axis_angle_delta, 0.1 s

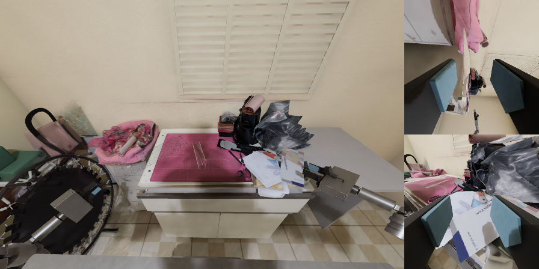R 509 -497 130, 79 57 -21, 59 -81 0, 49. L 474 591 10, 91 -42 2, 1 7 100, 42. Base. Camera 71 0 673, 80 3 -60, 2 -100 -2

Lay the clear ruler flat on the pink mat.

right position: 0.0 0.0 0.0; gripper: 4.9
left position: 0.0 0.0 0.0; gripper: 4.1
base: 0.9 0.1 0.0
